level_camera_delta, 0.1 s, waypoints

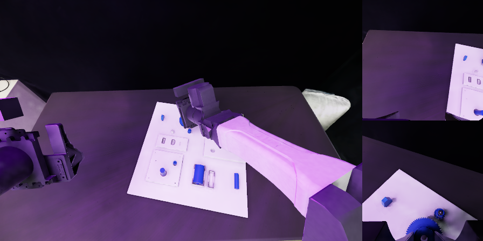R 25 500 316, -34 65 68, 89 0 45, 30. L -254 323 100, -6 68 73, 100 0 8, 74. Camera 554, 0 85 52, 100 0 0

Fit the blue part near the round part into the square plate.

R496494511504501502470 L500501500500500500500
